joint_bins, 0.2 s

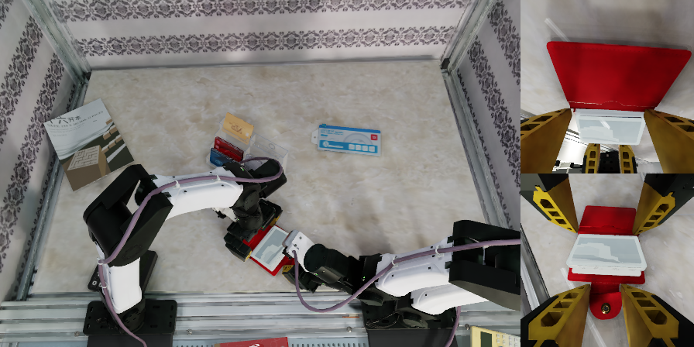R joints 72 75 8 22 12 14, 120 -60 16, 43 59 -69, 81 -59 0, 37. L joints -52 109 66 -45 14 -104, 178 20 22, -15 -16 -97, 79 -61 -2, 90. Camera -159 -12 942, 49 2 -87, -1 -100 -4

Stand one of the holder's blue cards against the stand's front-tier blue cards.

128 128 128 128 128 128 80 128 128 128 128 128 128 248
